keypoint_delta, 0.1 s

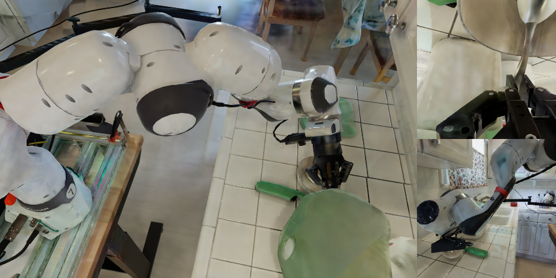R 340 738 308, 13 59 -80, 97 7 22, 13. Camera 831, 0 83 56, 100 0 0

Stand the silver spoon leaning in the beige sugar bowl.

R505513500519495500494492495
